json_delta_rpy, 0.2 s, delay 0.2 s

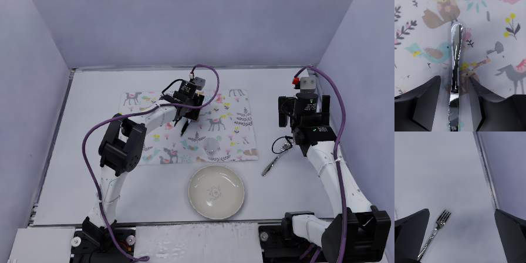R 342 -358 208, 78 -37 -50, -23 -92 31, 90. L 491 12 30, 61 -28 -74, -41 -91 1, 42. Camera -164 11 949, 52 -2 -85, -3 -100 1

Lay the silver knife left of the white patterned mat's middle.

{"left": {"position": {"x": -0.1, "y": 0.2, "z": -5.9}}}
